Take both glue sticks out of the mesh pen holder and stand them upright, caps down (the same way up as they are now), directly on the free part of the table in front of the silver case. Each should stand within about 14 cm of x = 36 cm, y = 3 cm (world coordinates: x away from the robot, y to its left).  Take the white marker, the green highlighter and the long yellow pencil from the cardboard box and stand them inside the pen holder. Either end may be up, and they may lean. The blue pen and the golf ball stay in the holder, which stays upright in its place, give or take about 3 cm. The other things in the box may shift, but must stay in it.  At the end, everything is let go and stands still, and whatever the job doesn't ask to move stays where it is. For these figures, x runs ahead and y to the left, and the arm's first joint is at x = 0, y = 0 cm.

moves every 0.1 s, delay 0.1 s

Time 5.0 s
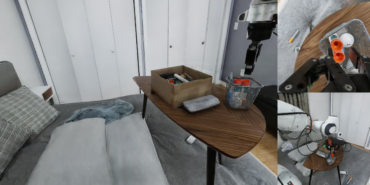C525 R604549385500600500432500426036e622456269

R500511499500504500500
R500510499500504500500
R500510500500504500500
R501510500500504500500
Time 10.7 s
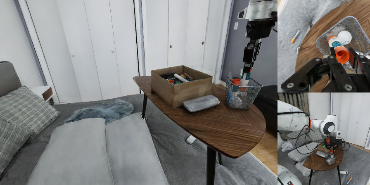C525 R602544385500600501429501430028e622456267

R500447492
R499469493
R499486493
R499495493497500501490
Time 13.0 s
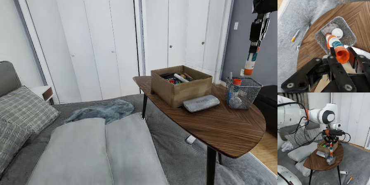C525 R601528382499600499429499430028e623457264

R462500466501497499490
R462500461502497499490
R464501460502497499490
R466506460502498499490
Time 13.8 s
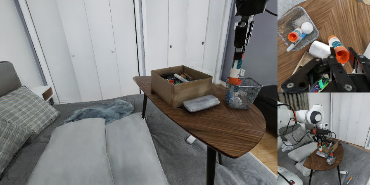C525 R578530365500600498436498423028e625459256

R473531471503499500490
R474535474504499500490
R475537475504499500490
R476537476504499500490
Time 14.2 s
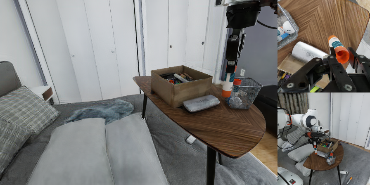C525 R568538357500600496439497421028e626460254

R483540482505500500490
R489540488505501500490
R495538493504501500490
R498533495504502500490
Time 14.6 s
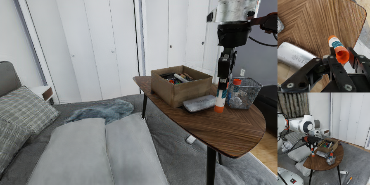C525 R562548351500600497441498420028e626460254

R498528497504502500490
R499524499503502500490
R499521500503502500490
R499518501503502500490
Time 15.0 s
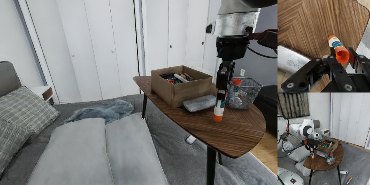C525 R562555350500600497441498420028e626460254

R499517501503502500490
R499516501503501500490
R499516500503501500490
R499516500503501500490
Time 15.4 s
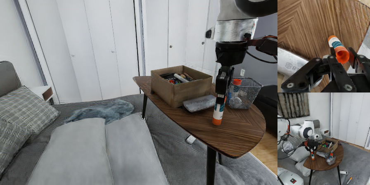C525 R562559350500600497440498420028e626459255

R499513500503501500490
R500510501503502500490
R500508501503502500490
R500506501503502500490
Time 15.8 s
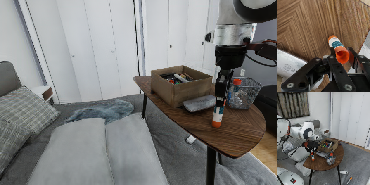C525 R562561350500600497440498420028e625459255

R500506501503501500490
R500506501503501500490
R500506500
R501504500
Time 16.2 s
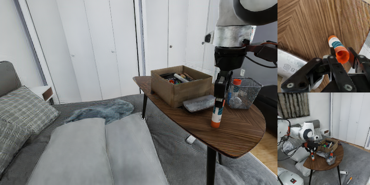C525 R561562350500600499440499420028e625459255

R502501500
R503502500
R504501500
R504501501
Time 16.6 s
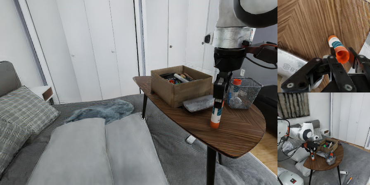C525 R561562350500600500440500420028e625459255

R504502501
R503502500
R502502500
R502502499
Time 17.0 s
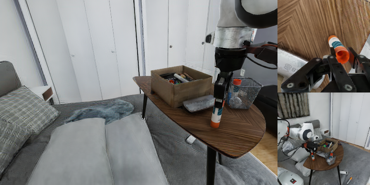C525 R561562350499600500439500421028e625459254

R501501499
R501501499499500499522
R501501499499500499522
R501501499499500499522
R500500500500500500516
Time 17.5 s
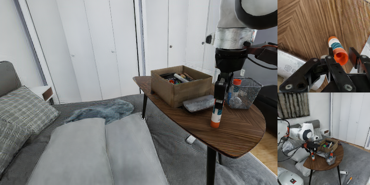C525 R562563350500600500439500421038e625459254

R498497502500499500507
R497496502
R497496502
R497496502
R498496502
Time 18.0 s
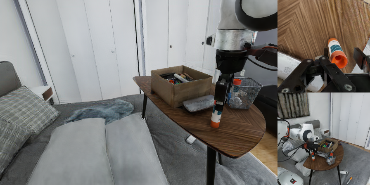C525 R562563350500600500439500421050e625459254

R498498501
hold
hold
R499481500
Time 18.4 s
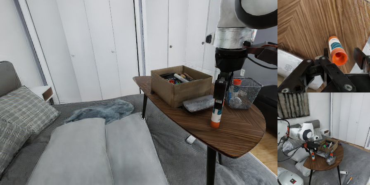C525 R562562350500600501439500421050e625459254

R499461500
R504452505499505500489
R511451509500510500489
R521461515500517500491
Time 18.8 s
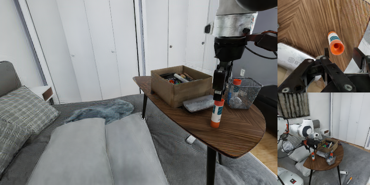C525 R560553352500600500439500421043e625460253

R529472519499523499500
R533480522499526499500
R535483524499527499500
R535486525498527498500
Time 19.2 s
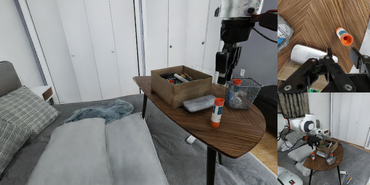C525 R566544358498600501424500435039e624460252

R535488526498527498500
R536492529498523498500
R537495532498519498500
R537497532498515498500
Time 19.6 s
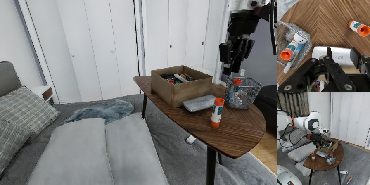C525 R576541366498600502411499454039e621459254

R538499533498513498500
R538500534498512498500
R537501534498512499500
R536507534498512499500
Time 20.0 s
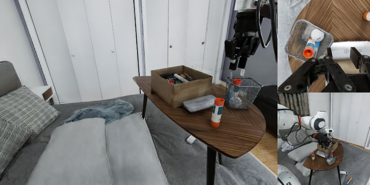C525 R586540375499600501407499464039e619457259

R535512534499511499500
R532515533500511498500
R523512525500508498500
R515515516500505498500
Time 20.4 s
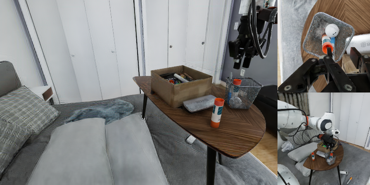C525 R595543384499600499404498473039e617456267

R508517510501504499500
R506519506501503499500
R507519504501503499500
R507518502501503499500
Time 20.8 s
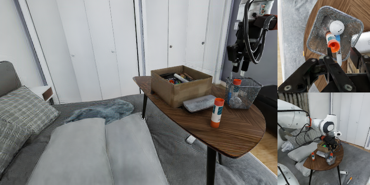C525 R596548387499600499403499475039e616456271

R507516501502503499500
R507514500502503499500
R507513500502502499500
R507512500501502499500
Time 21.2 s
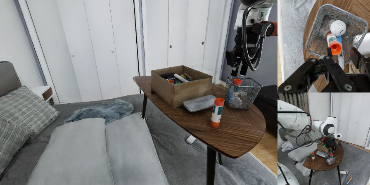C525 R597552387499600499403499475039e616455273

R507512500501502499500
R507509500501502499500
R507507500502502499500
R507504500502502499500
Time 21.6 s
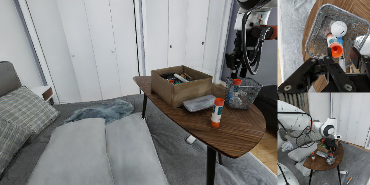C525 R597554387499600498403499475039e616455274

R507503500502502499500
R507503500502502499500
R507503500502502499500
R506502499
